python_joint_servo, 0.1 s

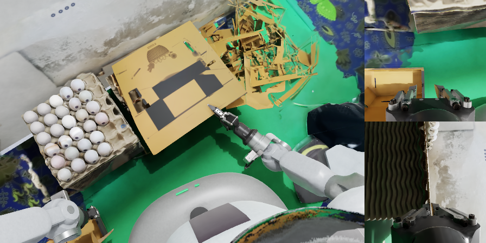R joints -63 58 -11 58 -64 5 54, 441 -181 160, 87 49 3, -3 -1 100, 4. L joints 147 34 -47 -108 -138 3 -25, 225 341 122, -3 0 -100, 14 -99 0, 36. Camera 135 46 1245, 26 -10 -96, -36 -93 0
right.servo_j([-1.094, 1.018, -0.197, 1.011, -1.108, 0.084, 0.950])
right.gripper.move(0.004)
left.servo_j([2.568, 0.597, -0.820, -1.883, -2.408, 0.045, -0.430])
left.gripper.move(0.036)

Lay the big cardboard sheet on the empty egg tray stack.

right.servo_j([-1.089, 1.018, -0.202, 1.004, -1.113, 0.092, 0.955])
right.gripper.move(0.018)
left.servo_j([2.623, 0.620, -0.842, -1.847, -2.413, 0.028, -0.412])
